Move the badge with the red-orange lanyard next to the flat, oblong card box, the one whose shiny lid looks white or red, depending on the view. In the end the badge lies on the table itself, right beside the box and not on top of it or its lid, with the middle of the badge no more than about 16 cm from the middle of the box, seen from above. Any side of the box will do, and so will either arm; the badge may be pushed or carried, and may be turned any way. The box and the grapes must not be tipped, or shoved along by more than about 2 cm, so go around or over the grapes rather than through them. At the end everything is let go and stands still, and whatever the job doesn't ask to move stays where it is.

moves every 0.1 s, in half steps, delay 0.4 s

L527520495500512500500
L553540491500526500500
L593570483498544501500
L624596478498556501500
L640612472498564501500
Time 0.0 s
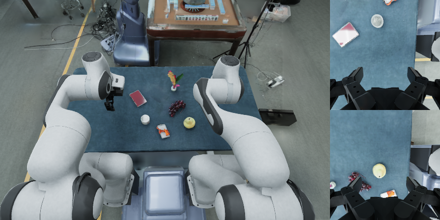C561 R566702371502600501501501400085e563621251 L438702374502600501499501400085e438621254

L644620471497568500500
L642620472497568500500
L640620472497568500500
L639620475497568500500
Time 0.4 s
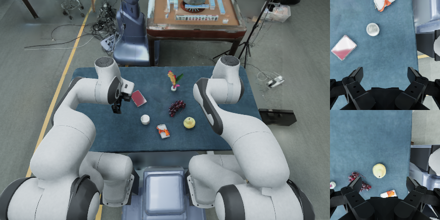C561 R566702371502600501501501400085e563621251 L450710372500600501480501402085e436620255

L639620475496568501500
L639624475493570501500
L637628475493570501500
L628632477493566501500
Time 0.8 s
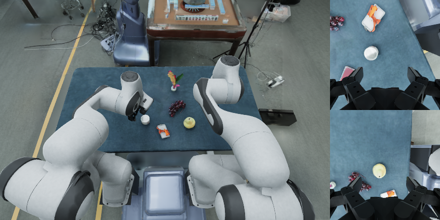C561 R566702371502600501501501400085e563621251 L471725368500600502448501414085e433617263

L620634483493562501500
L596626491493546501500
L574620497493532501500
L548602501494518500500
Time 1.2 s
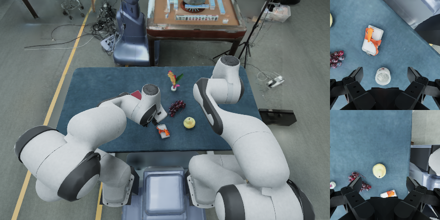C561 R566702371502600501501501400085e563621251 L490741364499600502422500437085e438613279

L530586504496510501500
L518558503
L512534505
L508518506
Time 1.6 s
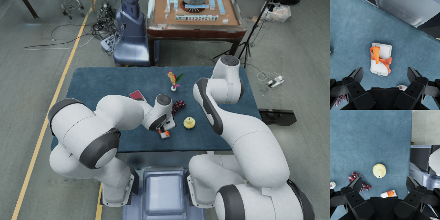C561 R566702371502600501501501400085e563621251 L503757361499600501411499455085e449613298

L507510508
L505508506
L503510503
L503510503
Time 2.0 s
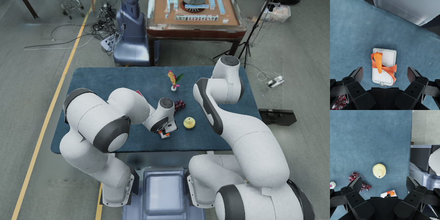C561 R566702371502600501501501400085e563621251 L506765361498600499409498459085e454615307

L501510502
L500506503
hold
hold
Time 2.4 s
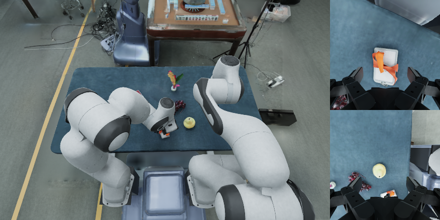C561 R566702371502600501501501400085e563621251 L506765361498600500409498459085e454616308

hold
hold
hold
hold
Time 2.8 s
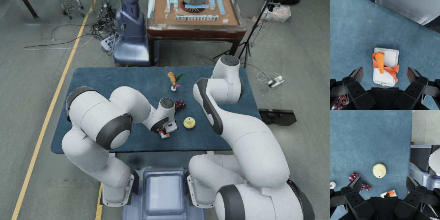C561 R566702371502600501501501400085e563621251 L506766361498600499409498458085e455616310

L503514503500502500500
L504534507500504500500
L504554507
L504570505
L504570502
L507564499
L509548498
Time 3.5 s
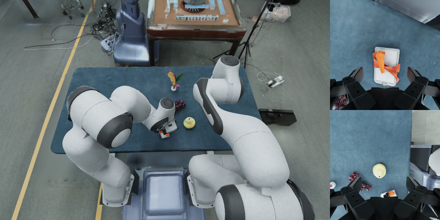C561 R566702371502600501501501400085e563621251 L506767362498600500409498459085e456617311

L511532498
L510522499
L508518501
L507516499500500500460
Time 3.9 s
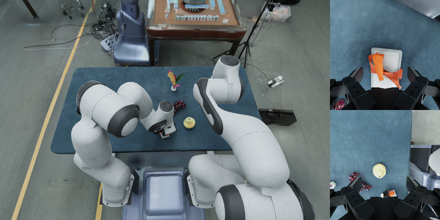C561 R566702371502600501501501400085e563621251 L505776363498600500408498460085e459620320

L507518499500500500460
L505512496500500500460
L500514494498500501460
L495518491497500503460
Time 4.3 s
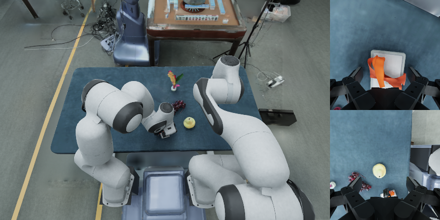C561 R566702371502600501501501400085e563621251 L506780363498600499408498460083e461623323

L492516488497500503460e509506508
L489520481494500505460e509506508
L489520481494500505460
L490496482495500504460
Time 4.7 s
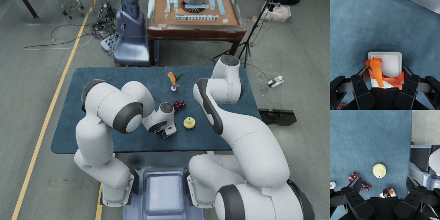C561 R566702371502600501501501400085e563621251 L508778364500600501408501460057e461622323

L490476482495500504490
L490438482495500504490
L490402482495500504490
L487376488
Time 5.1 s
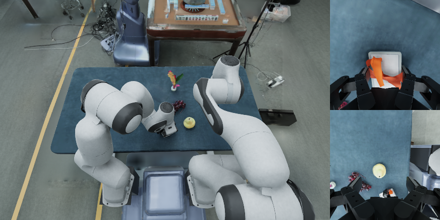C561 R566702371502600501501501400085e563621251 L508778364500600502408501460056e461622322

L482364489
L480382486
L477406480
L478442477
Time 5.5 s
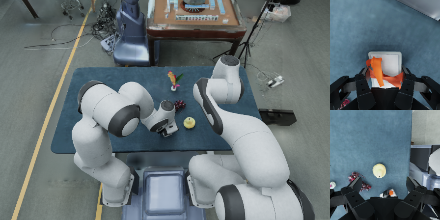C561 R566702371502600501501501400085e563621251 L509773364500600499409500458056e459620318

L478472474496504501490
L482492473494504502490
L483502475494504502490
L500500500500500500490
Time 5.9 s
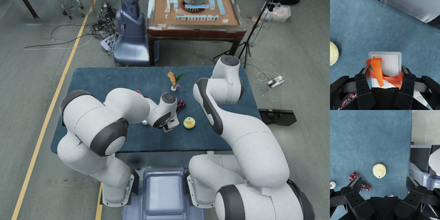C561 R566702371502600501501501400085e563621251 L509757365499600501409500458056e452615304

L500500500
hold
hold
hold
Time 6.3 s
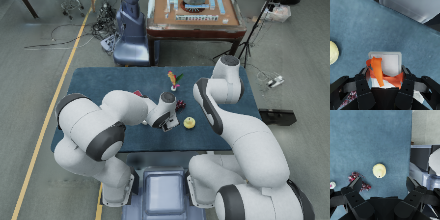C561 R566702371502600501501501400085e563621251 L508756365499600501409500458056e451614301

hold
hold
hold
hold
L489502530
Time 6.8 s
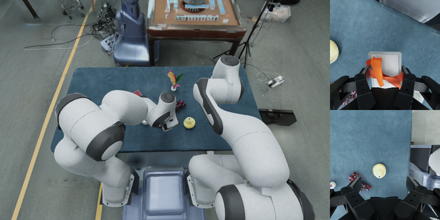C561 R566702371502600501501501400085e563621251 L508756365499600502409500458056e451614301

L478504564498498501490
L466506611498496501490
L457510646496496501490
L451514664494496500490
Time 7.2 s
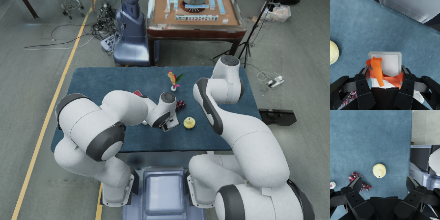C561 R566702371502600501501501400085e563621251 L508756365499600502409500458056e451614302

L449518668491496502490
L451520667490498504490
L455520665491498505490
L458520666491500505490
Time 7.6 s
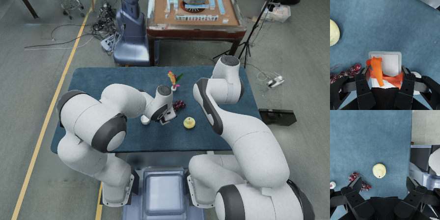C561 R566702371502600501501501400085e563621251 L503755379500600504411502455056e451615308

L458522666491500505490
L457532661491500502490
L459542657491500502490
L464562636491500502490
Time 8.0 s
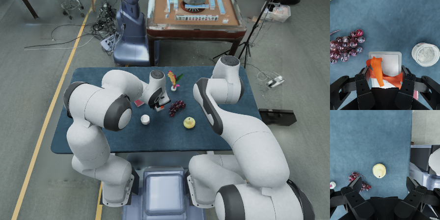C561 R566702371502600501501501400085e563621251 L495756404500600503413502451056e452620323

L473576616493502504490
L486584581493504504490
L493584553493504504490
L499568530494506502490
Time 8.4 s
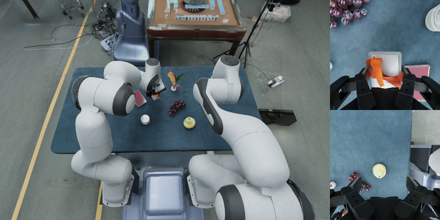C561 R566702371502600501501501400085e563621251 L487760427500600502415501448056e452628337

L501552520497506503490
L500530516500506503490
L500516516500506503490
L499504514500506503490
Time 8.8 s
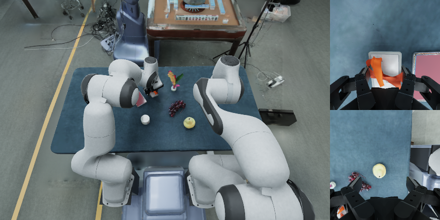C561 R566702371502600501501501400085e563621251 L484772438500600500415500447056e453639349

L498500513
L498500510500506503529
L497500508500506503529
L497498508500506503529
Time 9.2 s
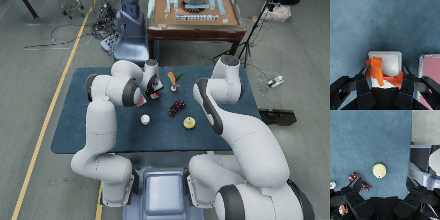C561 R566702371502600501501501400085e563621251 L485778438499600498415499447056e453643352

L497496508500506503522
L498480507500504503513
L500464503
L500430500
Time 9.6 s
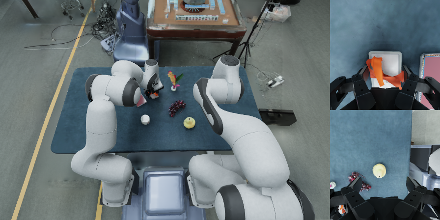C561 R566702371502600501501501400085e563621251 L485778439499600499415499447068e453643353

L498398494
L498372489
L497360484
L500382479
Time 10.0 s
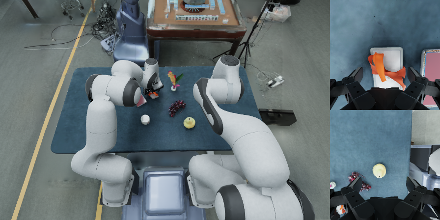C561 R566702371502600501501501400085e563621251 L485776441499600500414499448085e453643352

L502410475
L503448473494502500500
L503474473493502498500
L503490473493500498500
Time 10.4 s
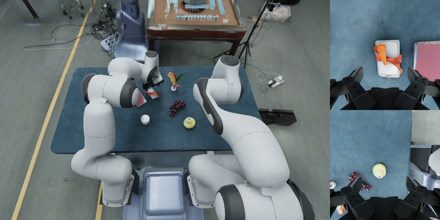C561 R566702371502600501501501400085e563621251 L484762443498600501414499448085e452637348

L503492473493500498500
L503492473493500498500
L503492473495500497500
L504492478
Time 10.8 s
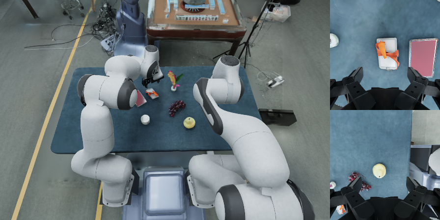C561 R566702371502600501501501400085e563621251 L484754443497600501414498449085e452634344

L501490483
L500490487
L498492491
L499496496
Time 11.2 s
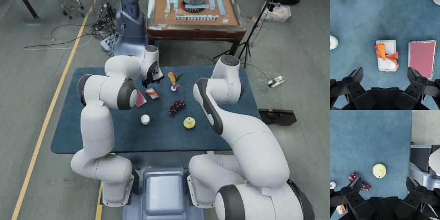C561 R566702371502600501501501400085e563621251 L484754442498600500414498449085e452634344

hold
hold
L500504503
L501504504
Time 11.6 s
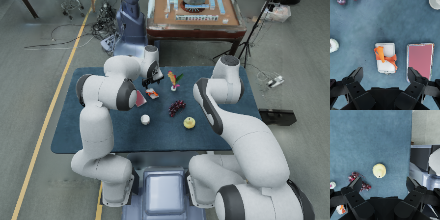C561 R566702371502600501501501400085e563621251 L485753440499600499414498449085e452632343

L501502504
L501502504
L501502504
L501502504
L501502504
L501502504
L501502504
L501502504
L501502504
L501502504
L501502504
L501502504
L501502504
L501502504
L501502504
L501502504
L501502504
L501502504
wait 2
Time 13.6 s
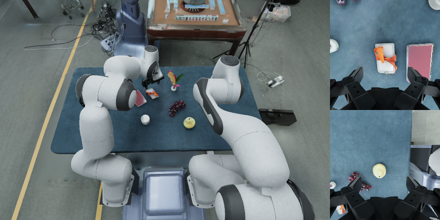C561 R566702371502600501501501400085e563621251 L485753440499600499414498449085e451632342

done
